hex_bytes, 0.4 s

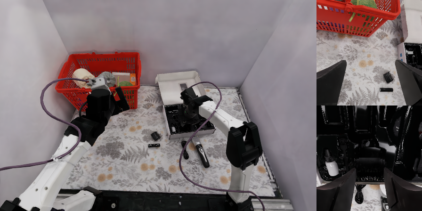R 176 778 482, -6 94 34, 99 1 16, 47. L -174 556 445, -1 41 91, 95 -28 14, 85. Camera 858, 2 79 62, 100 -2 0

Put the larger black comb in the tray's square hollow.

7F680D7F78097EE804507800800800800800800000
